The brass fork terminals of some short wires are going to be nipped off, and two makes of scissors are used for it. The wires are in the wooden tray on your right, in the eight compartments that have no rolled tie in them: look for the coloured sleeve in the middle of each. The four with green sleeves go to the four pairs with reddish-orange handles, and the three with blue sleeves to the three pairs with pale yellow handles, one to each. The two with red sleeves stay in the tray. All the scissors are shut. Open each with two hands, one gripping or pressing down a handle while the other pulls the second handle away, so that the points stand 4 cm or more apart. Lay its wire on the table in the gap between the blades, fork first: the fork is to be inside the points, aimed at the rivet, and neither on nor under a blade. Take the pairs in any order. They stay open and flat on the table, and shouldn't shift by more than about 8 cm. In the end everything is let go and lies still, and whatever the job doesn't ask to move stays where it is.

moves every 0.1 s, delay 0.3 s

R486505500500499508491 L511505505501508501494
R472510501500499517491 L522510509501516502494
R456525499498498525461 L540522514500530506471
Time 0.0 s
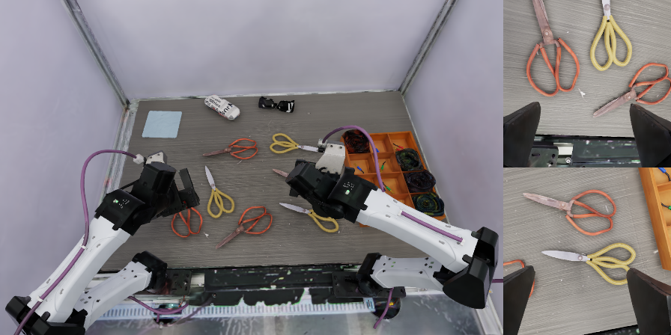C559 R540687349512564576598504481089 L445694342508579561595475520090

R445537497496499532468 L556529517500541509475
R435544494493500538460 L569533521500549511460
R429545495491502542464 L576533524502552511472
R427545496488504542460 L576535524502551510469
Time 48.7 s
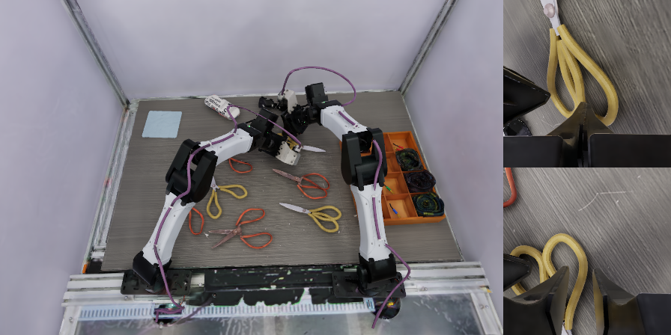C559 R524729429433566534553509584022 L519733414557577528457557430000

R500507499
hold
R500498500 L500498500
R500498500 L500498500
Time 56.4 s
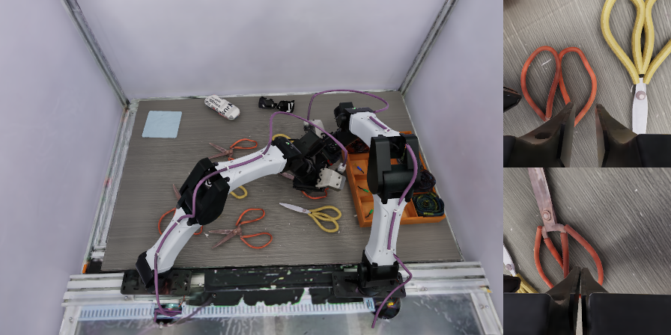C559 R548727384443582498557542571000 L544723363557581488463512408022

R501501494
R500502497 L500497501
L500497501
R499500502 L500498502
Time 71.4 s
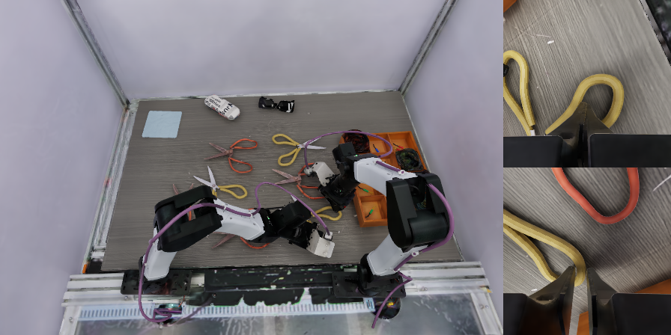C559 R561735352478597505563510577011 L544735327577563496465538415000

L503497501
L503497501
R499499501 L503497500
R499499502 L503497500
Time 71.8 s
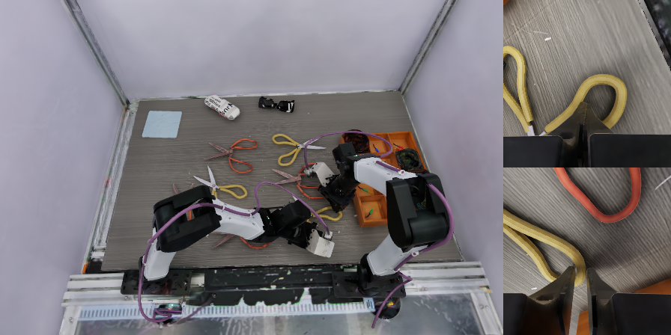C559 R562735352478597505563510577011 L543735327577564496465537414000

R499499502 L503497500
R499499502 L503497501
L503497501
L503497501
L502498501
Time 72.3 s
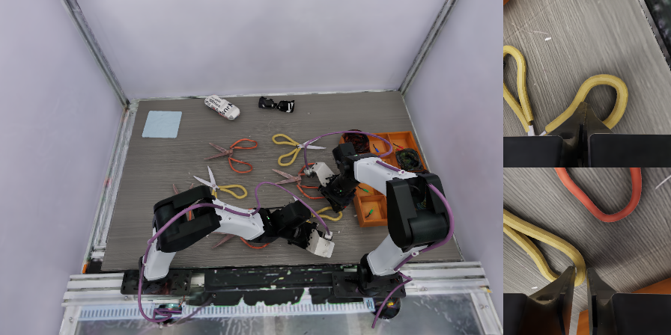C559 R562735352478598505562510577010 L543735327577564496465537414000

L502498500
L502498500
L501499500
hold
hold
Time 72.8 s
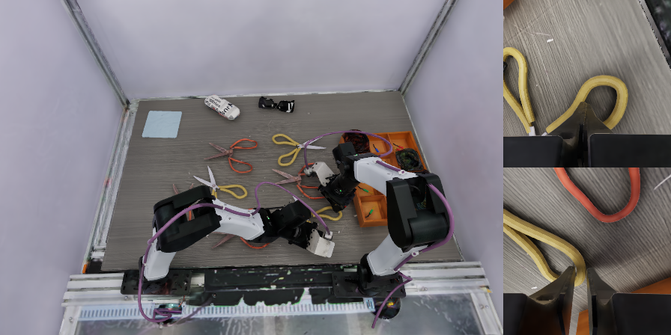C559 R562735352478597505562510577010 L544734327577564497465538414000

R499499500500500501516 L504497501
R499498500500500501516 L508494503
R499492501501500501515 L508487503
R499486501 L508481503500500498500
R499478500502502501500 L504477501
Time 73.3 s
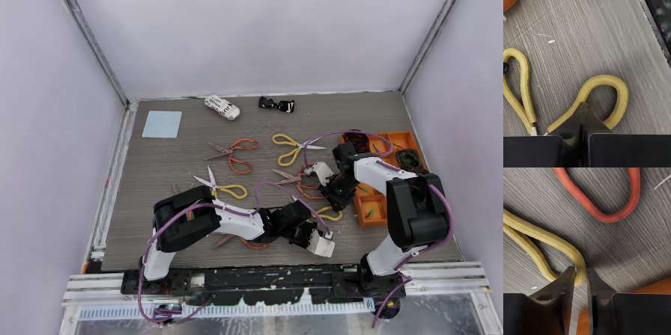C559 R561735352478597505562510577017 L544734327578563497465538414000

R500473499502504501500 L500473500
R508471497502513498500 L485478503498497503514
R515471496500523496500 L470484506496494506506
R527477491499539494500 L444494509493489511506
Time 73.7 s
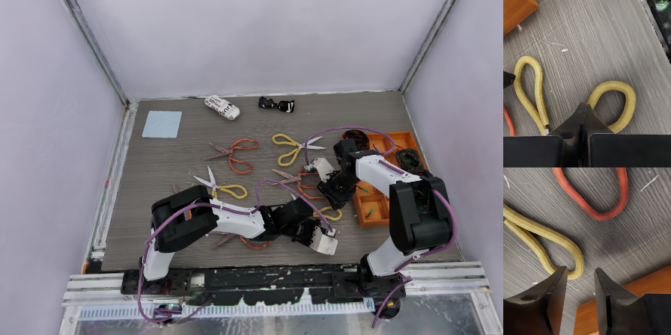C559 R561730354477597509562508578025 L546729328579561497466540415000

R537483487498552493500 L420507510491485515500
R544489483498562493500 L402516514489480519505
R545494481499567494500 L396518515488478519505
R546500485502569496500 L396517513487476519508
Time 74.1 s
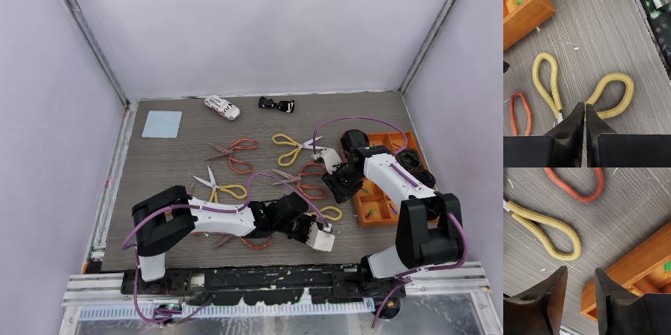C559 R564720355481597518577504564025 L540720327580560499469539413004

R545505489505571497500 L395517511487475519506
R545507492508569497500 L395518508486472519508
R545507496511568497500 L394519506484470518505
R541511496511559496500 L394519504483467518507
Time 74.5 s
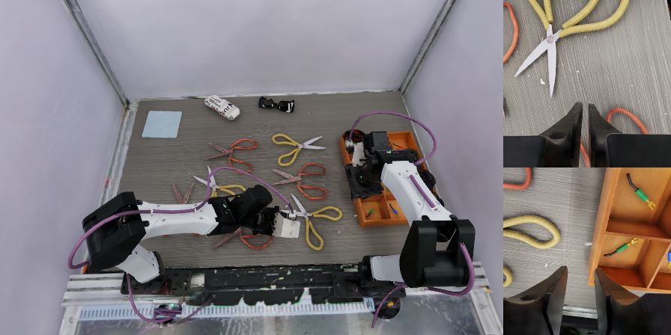C559 R576714352497596528600500510025 L512719332572569509484529406010

R536515496510551496500 L394519503482464517505
R525520496505536497500 L396518500481460516506
R518523496502524497500 L397518498480457514500
R512517499500514497500 L400513501480452511500
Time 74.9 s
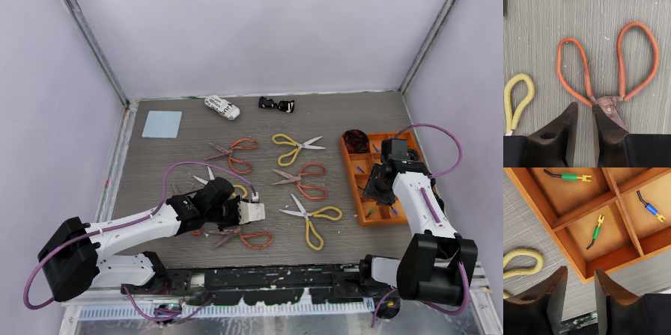C559 R587715350517593532588501452025 L484717338562575523511521403018

R508514500500509497500 L403507505481448508500
R507510500499506497500 L405509503479445506500
R506509500499504497500 L407510501478443504500
R506509499498503497500 L409506502479442501500
